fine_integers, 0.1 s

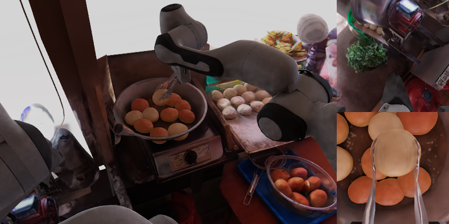R 672 57 317, 3 -11 -99, 99 13 2, 49. L 154 512 408, 0 -1 -100, 75 -66 0, 78. Camera -242 279 983, 72 -15 -67, -20 -98 0
67215,5707,31678,20137,22823,-872,4916,15406,51204,40762,28568,12944,-24,7800

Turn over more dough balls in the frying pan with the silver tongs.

64824,5082,33175,16794,23942,-2156,4783,15408,51208,40760,28562,12950,-21,7800
